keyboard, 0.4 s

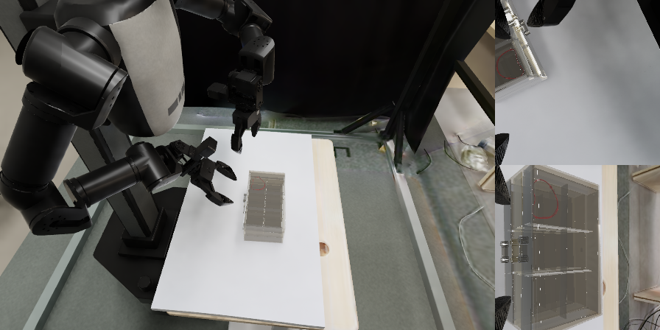R -39 791 583, 74 67 -6, -9 0 -100, 92. L -3 706 715, 0 100 0, 51 0 86, 92. Camera 908, 0 75 67, 100 0 0

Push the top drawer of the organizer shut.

esc
